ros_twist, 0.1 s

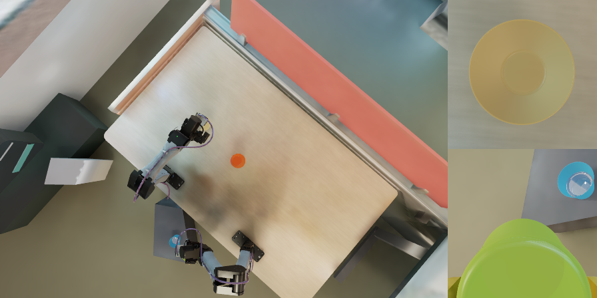R -271 -82 -16, -65 7 -76, 64 59 -49, 60. L 316 337 130, 42 4 -91, 9 -100 0, 92. Camera 280 123 1300, 4 3 -100, 66 -75 0

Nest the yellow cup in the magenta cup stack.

right_twist: {linear: {x: -0.064, y: 0.037, z: -0.129}, angular: {x: 0.17, y: -0.26, z: 0.12}}
right_gripper: {position: 0.056}
left_twist: {linear: {x: 0.000, y: 0.000, z: 0.000}, angular: {x: 0.00, y: 0.00, z: 0.00}}
left_gripper: {position: 0.093}
